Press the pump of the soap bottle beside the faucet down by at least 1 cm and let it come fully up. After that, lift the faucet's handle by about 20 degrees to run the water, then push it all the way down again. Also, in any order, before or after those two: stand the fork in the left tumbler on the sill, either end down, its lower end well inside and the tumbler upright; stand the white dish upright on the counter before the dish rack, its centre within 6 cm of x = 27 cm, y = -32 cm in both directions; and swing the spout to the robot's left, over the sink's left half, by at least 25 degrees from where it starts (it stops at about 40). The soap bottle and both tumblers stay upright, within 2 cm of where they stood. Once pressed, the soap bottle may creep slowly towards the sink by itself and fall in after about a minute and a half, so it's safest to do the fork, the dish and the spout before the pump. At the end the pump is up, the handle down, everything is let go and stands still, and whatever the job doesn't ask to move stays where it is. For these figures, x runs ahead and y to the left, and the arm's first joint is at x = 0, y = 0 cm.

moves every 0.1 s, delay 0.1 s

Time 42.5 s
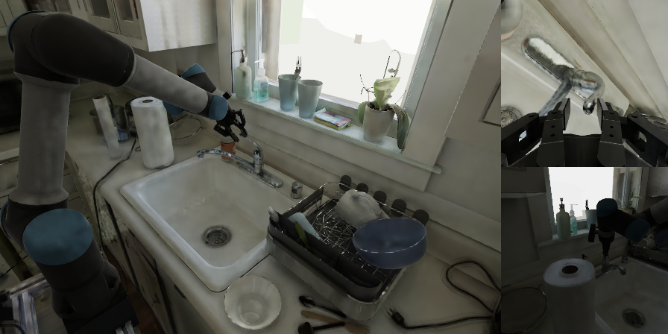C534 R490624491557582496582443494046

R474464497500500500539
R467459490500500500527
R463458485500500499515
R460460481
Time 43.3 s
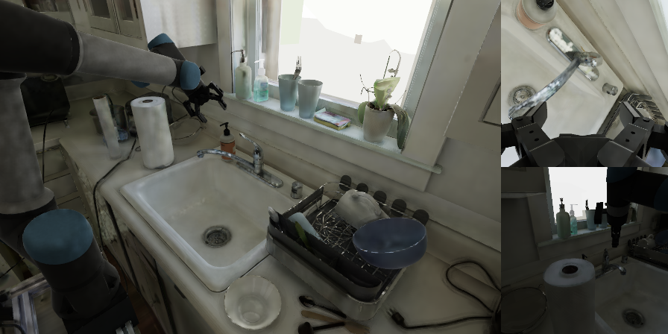C534 R468600482557582495582443494085

R493494497
R498499500
R498499500
R499499499
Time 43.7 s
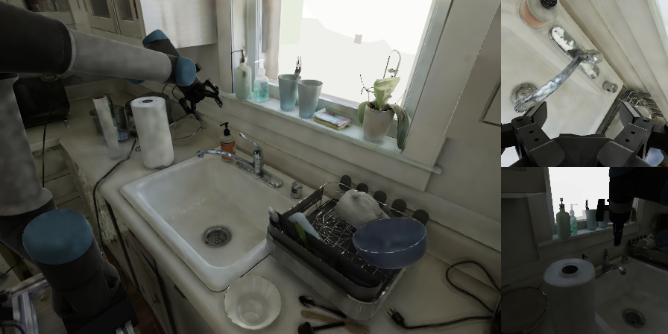C534 R467599481557582495582443494085

R499499499
hold
hold
hold
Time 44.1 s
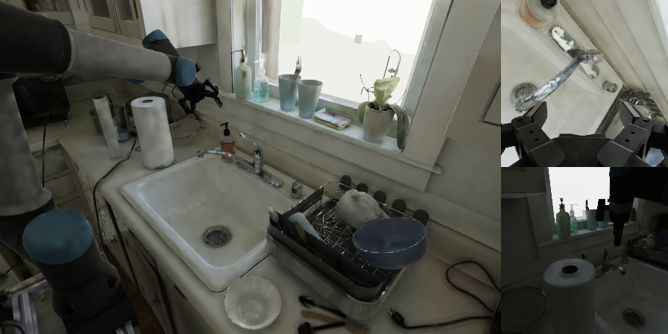C534 R467599481557582495582443494085

hold
hold
hold
hold
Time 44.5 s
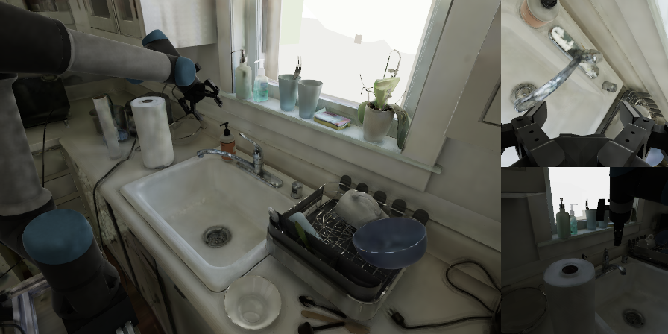C534 R467599481557582495582442494085

hold
hold
hold
hold
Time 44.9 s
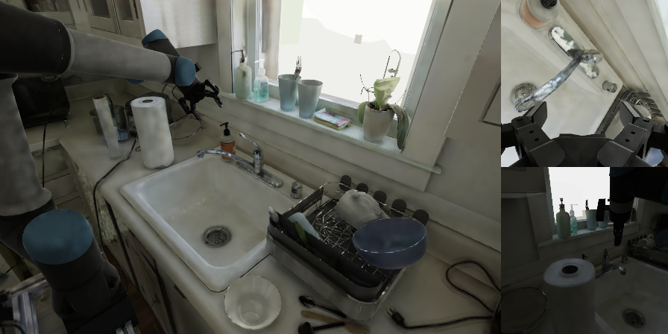C534 R467599481557582495582442494085

done
